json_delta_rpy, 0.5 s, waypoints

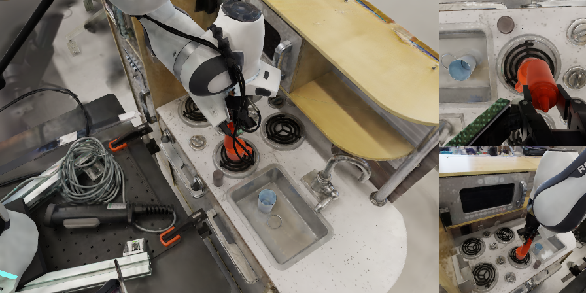R 546 47 160, -2 0 -100, -3 100 0, 32. Camera 266 -373 883, 26 46 -85, 87 -50 0

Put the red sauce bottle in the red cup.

{"arm": {"position": {"x": 15.6, "y": -2.0, "z": -7.6}, "rotation": {"roll": 0.0, "pitch": -1.2, "yaw": -1.5}, "grip": 0.01}}
